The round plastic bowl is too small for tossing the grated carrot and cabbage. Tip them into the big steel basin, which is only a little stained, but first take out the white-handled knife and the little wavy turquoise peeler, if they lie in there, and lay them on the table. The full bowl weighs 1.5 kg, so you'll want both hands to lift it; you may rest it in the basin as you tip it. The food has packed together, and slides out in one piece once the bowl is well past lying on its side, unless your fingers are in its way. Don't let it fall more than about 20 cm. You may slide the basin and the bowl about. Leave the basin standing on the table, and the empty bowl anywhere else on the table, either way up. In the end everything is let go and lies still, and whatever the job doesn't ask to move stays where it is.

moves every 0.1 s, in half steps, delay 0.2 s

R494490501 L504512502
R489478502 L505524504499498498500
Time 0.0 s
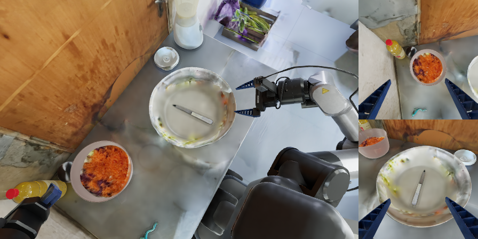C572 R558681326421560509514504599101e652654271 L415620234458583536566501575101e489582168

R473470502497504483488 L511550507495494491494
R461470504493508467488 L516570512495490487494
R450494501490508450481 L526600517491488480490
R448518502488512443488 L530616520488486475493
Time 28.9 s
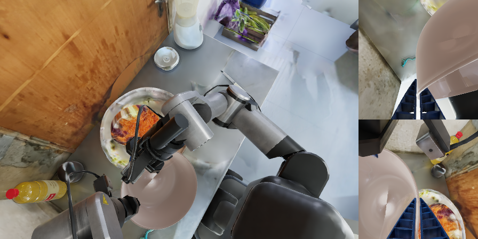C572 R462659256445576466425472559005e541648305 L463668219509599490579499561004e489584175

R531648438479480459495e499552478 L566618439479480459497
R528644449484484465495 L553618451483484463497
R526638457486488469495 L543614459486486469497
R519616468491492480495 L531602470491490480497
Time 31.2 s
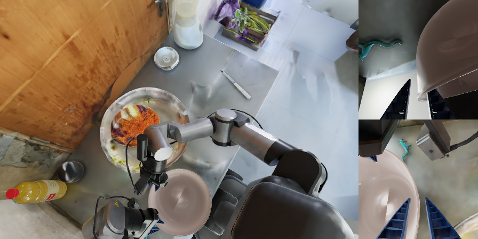C572 R472717237487580442411517543027e542672294 L482717201550584478561483577026e467614177

hold
R502488511 L493486504
R504476519 L485474506
R506446538 L466448517
R508426553 L455428522
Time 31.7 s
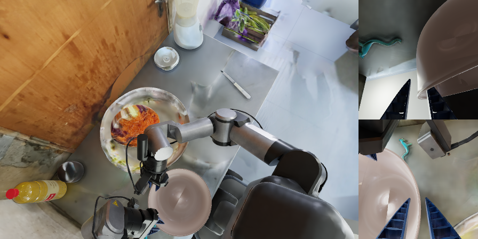C572 R473716238488580442411518543027e542670296 L481715202551583477561483577027e467613177

R498416573508502507500 L448424526
R494416585518502511500 L451426524
R471444593543506522500 L464446518
R451476600563508528500 L477466513
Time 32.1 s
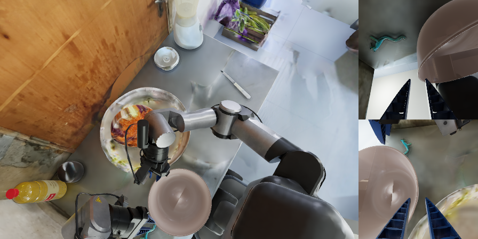C572 R474703249486582445411515544027e543664300 L474702205551583477561483577027e468611178

R452492593571506531500 L490484506
R454492592571508531500e497452515 L494494501
R457492585571506531500e497458511
R459494589573506530500
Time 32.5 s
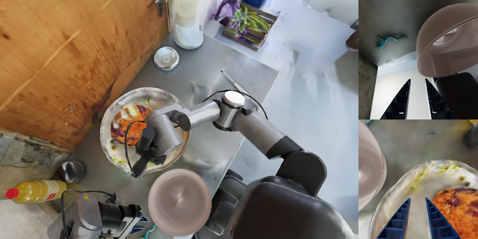C572 R465699269467593485415477548027e542655305 L470696207551583478561483577027e469610180

R464496581571506531500
R468496581570506529500
R475496572569506527500
R478496570569508527500
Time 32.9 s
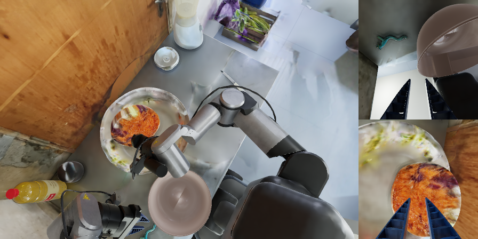C572 R456697288447578534428438530027e541651305 L470696207551583478561483577027e469609180

R482500557549504518500
R483504551530502508500
R477502548513502506500
R474506543
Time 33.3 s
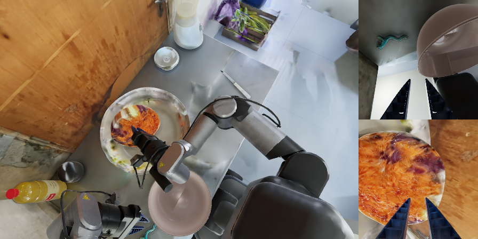C572 R451695302439548563440420503027e539653302 L470696207551583478561483577027e469609180

R474506543e500488504
R473504546e499490503
R479500535
R486500527
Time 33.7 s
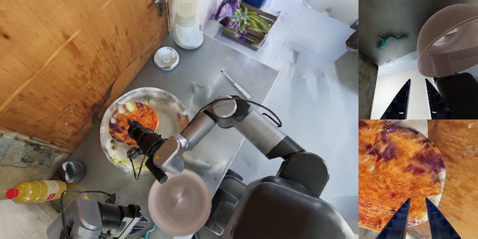C572 R446697310438545564442419501027e539653302 L470696207551583478561483577027e469609180

R499490505
R510480490
R525462467
R534448455
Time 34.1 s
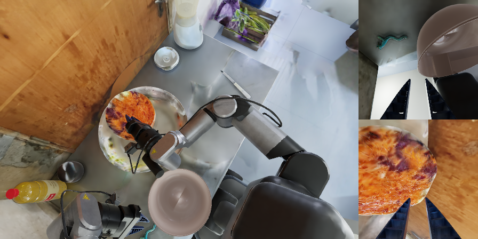C572 R444697313438545565442419501027e539652302 L470696207551583478561483577027e469609180

R531446454
R527452459
R517468474
R510480485
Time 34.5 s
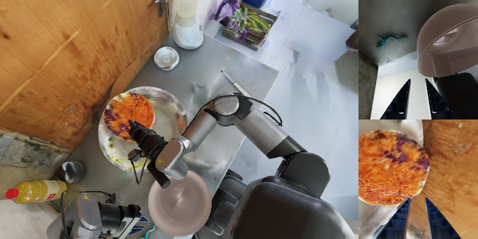C572 R451688305439545565441419501027e539649303 L470696207551583478561483577027e469609180

R504490495
R502494499
R501496502
hold
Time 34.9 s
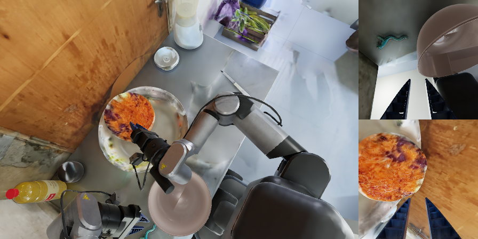C572 R453685302438545565442419501027e538648303 L470696207551583478561483577027e469609180

R499496503
R499496503
hold
hold
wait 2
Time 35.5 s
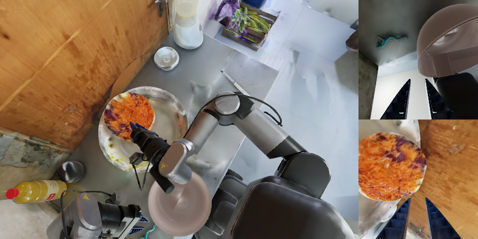C572 R453685302438545565442419501027e538648303 L470696207551583478561483577027e469609180

hold
hold
hold
hold
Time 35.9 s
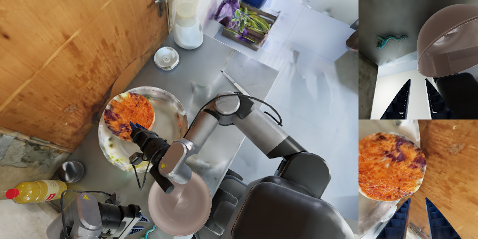C572 R453685302438545565442419501027e539648303 L470696207551583478561483577027e469609180

hold
hold
hold
hold
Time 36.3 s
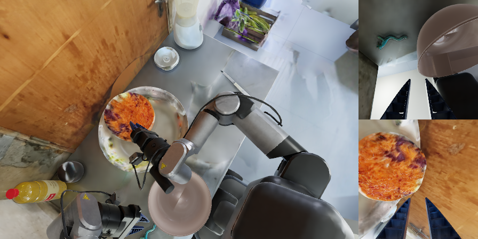C572 R453685302438545565442419501027e539648303 L470696207551583478561483577027e469609180

hold
hold
hold
hold
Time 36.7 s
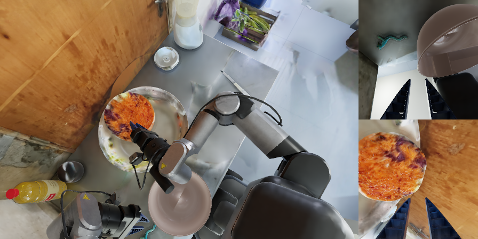C572 R453685302438545565442419501027e539648303 L470696207551583478561483577027e469609180

done
